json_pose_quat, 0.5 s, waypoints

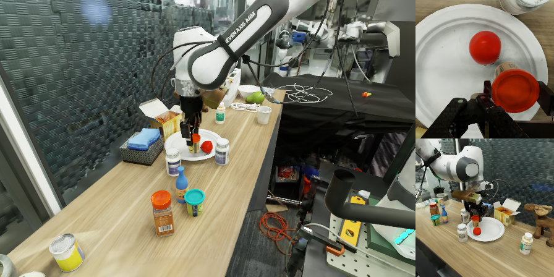R 621 45 68, -1 -1 -100, -23 97 -1, 51. Camera 246 588 470, 43 -74 -52, -86 -50 0
{"arm": {"position": [0.621, 0.045, 0.068], "rotation": [0.003, 0.116, -0.993, 0.003], "gripper": 0.051}}

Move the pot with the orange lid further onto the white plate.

{"arm": {"position": [0.622, 0.047, 0.051], "rotation": [0.001, 0.114, -0.994, 0.003], "gripper": 0.011}}
